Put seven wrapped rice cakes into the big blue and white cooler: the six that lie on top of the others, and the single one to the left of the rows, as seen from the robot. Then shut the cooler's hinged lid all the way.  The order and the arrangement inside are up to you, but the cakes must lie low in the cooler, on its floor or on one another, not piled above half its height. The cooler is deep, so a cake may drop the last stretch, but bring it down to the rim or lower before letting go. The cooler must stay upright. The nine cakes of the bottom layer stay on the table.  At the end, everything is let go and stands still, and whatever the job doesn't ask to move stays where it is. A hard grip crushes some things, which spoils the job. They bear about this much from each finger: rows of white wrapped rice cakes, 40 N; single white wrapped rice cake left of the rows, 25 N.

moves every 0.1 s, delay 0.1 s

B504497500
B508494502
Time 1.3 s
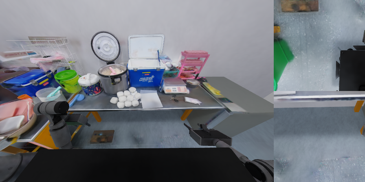C540 R608641319502559581600500498092e620623193 L404645318498597523600501501092e419630272 E500539

B512491503
B514489503
B514488504
B514488504
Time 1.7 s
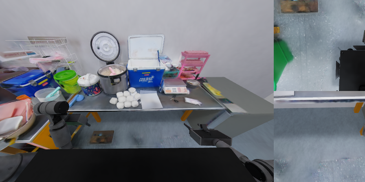C540 R604640321501559581600500499092e618623195 L401644318498597523600501502092e416629272 E500539

B514488504
B514488504
B514488504
B515488504
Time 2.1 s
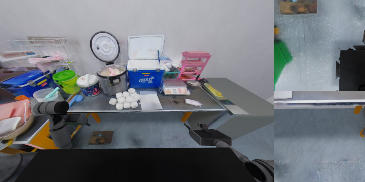C540 R606640322501559581600500499092e619622197 L402644320498597523600501502092e417629274 E500539

B515488504
B515488503
B514488503
B514488504
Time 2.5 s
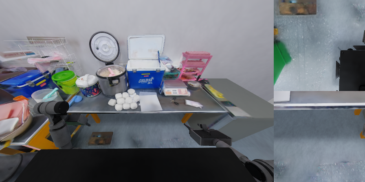C540 R602639321501559581600500499092e615622196 L399643319498597523600501502092e414628274 E500539

B514489504
B514489504
B514489504
B514488504
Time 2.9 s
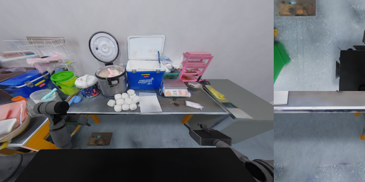C540 R601641320502559581600500497092e613624194 L397645320498597523600501501092e412630274 E500539

B514488504
B515488503
B515488503
B515488504
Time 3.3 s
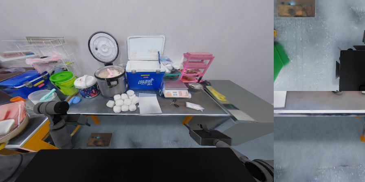C540 R601639321502559581600500498092e613621195 L397643321498597523600501501092e412628275 E500539

B514488504
B514488504
B514488504
B514488504
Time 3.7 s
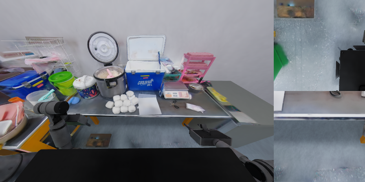C540 R602639324502559581600500498092e615621199 L399643323498597523600501502092e413628277 E500539

B514488503
B514488504
B514488504
B515489503
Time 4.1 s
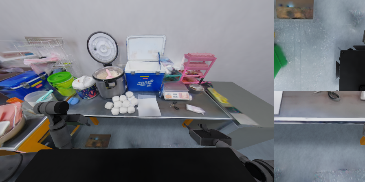C540 R603643326501559581600500498092e616625200 L399647324498597523600501502092e414632278 E500539

B515489504
B515489504
B514488504
B514488504
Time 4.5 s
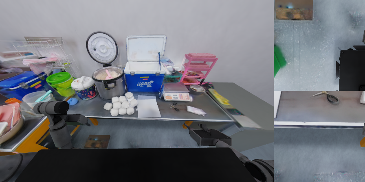C540 R603642325501559581600500498092e616624199 L399646323498597523600501502092e414631278 E500539

B514488503
B514488504
B514488504
B514488504
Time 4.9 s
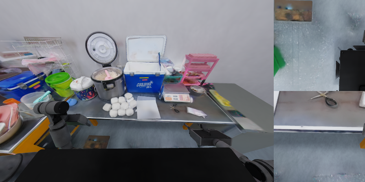C540 R603640320501559581600500498092e616622194 L400644319498597523600501502092e414629273 E500539

B514488504
B514488503
B515488503
B515488504
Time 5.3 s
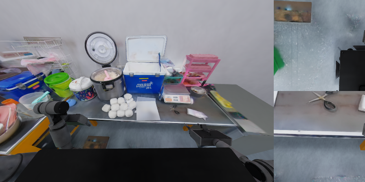C540 R601638322502559581600500498092e614621196 L397642320498597523600501502092e412627275 E500539

B515488504
B514488504
B514488504
B514489504
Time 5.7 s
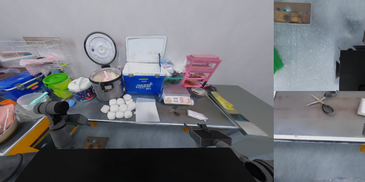C540 R603640321502559581600500498092e615623195 L400644321498597523600501501092e414629275 E500539

B514489503
B514489504
B514488504
B514488503
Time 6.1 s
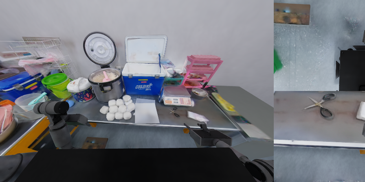C540 R601638320502559581600500498092e613621195 L397642319498597523600501501092e412627273 E500539

B514488504
B514488504
B514488504
B514488504
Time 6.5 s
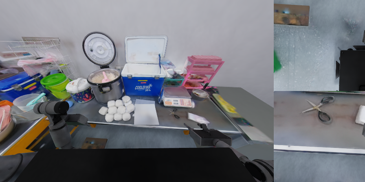C540 R603641322501559581600500499092e616623196 L399645319498597523600501502092e414630274 E500539

B515488503
B515488503
B515488504
B514488504
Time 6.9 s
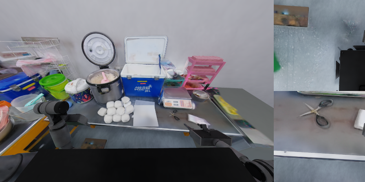C540 R602640322502559581600500498092e615622196 L399644321498597523600501501092e413629275 E500539

B514488504
B514489504
B514489504
B514489504
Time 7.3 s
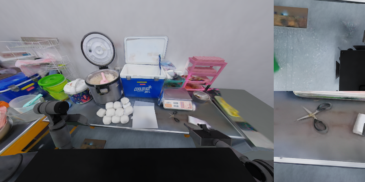C540 R601639320501559581600500498092e614622195 L397644319498597523600501502092e412629273 E500539

B514488504
B514488503
B514488503
B514488504
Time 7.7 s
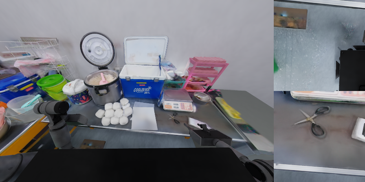C540 R602641321501559581600500498092e615623195 L398645319498597523600501502092e413630274 E500539

B514488504
B514488504
B514488504
B514488504
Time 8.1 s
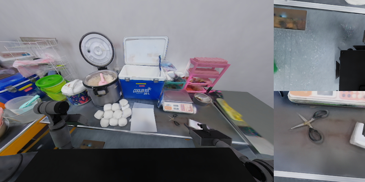C540 R603641322501559581600500499092e617624196 L400645319498597523600501502092e415630273 E500539

B514488504
B515488503
B515488503
B515488504
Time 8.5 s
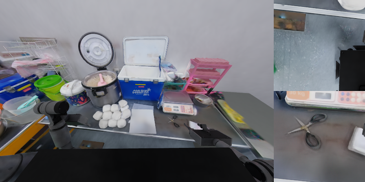C540 R603637323501559581600500499092e616619197 L399641321498597523600501502092e414626275 E500539

B514489504
B514489504
B514489504
B514488503
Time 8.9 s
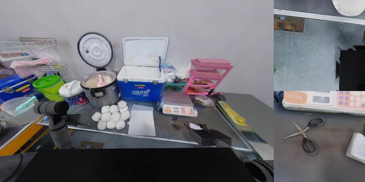C539 R602638320502559581600500497092e613620194 L398642321499597523600501501092e412627275 E500539

B514488504
B514488504
B514488504
B514488504
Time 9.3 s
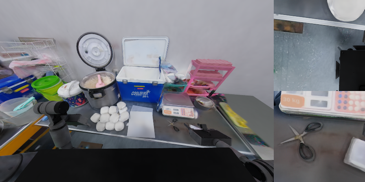C540 R604640323502559581600500498092e616622197 L400644323498597523600501501092e415629277 E500539

B514488504
B514488503
B514488503
B514488504
